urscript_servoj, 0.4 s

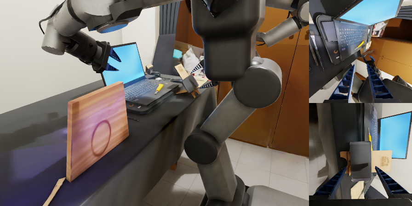R joints 67 -28 13 -133 53 -3 -113, 152 -227 90, 80 17 -58, 59 0 81, 90. L joints -55 66 -58 -72 -35 -73 -87, 378 150 216, -9 -84 -53, 8 -54 84, 35. Camera -187 821 402, 46 -80 -38, -87 -50 0
servoj([1.1611, -0.4955, 0.2213, -2.3171, 0.9199, -0.0586, -1.9693]) # right
rq_move(29) # right
servoj([-0.9561, 1.1553, -1.0177, -1.2494, -0.6043, -1.2679, -1.5239]) # left
rq_move(165) # left

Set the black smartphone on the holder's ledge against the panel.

servoj([1.3135, -0.4128, 0.1386, -2.3539, 0.9141, -0.2083, -2.0080]) # right
rq_move(27) # right
rq_move(164) # left
